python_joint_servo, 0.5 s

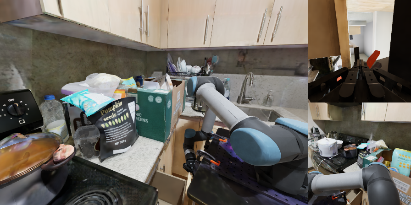R joints -226 -16 99 -81 -72 2, 300 -11 273, -43 90 4, -90 -43 5, 1. Camera 220 575 885, 50 -81 -31, -85 -53 1
arm.servo_j([-3.951, -0.281, 1.734, -1.406, -1.258, 0.031])
arm.gripper.move(0.001)

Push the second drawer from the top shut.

arm.servo_j([-3.951, -0.273, 1.717, -1.386, -1.218, 0.048])
arm.gripper.move(0.000)
